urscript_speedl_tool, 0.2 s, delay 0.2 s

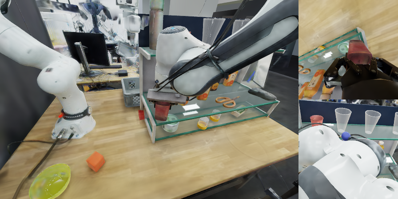R 75 343 459, 4 97 25, -99 -1 16, 70. Camera 537, 1 55 84, 100 -3 0

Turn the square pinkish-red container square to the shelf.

speedl(in_tool([0.001, 0.000, 0.002, -0.14, -0.01, -0.52]), a=5)
rq_move(167)
